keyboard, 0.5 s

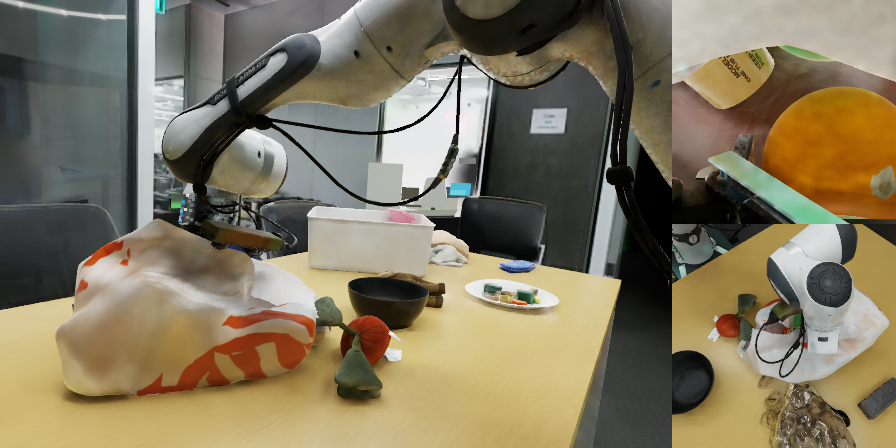R -207 281 632, -5 97 -25, -59 -23 -78, 88. Camera 317, 1 14 99, 100 -7 0

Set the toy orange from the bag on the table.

> d2 r17 w3 x57
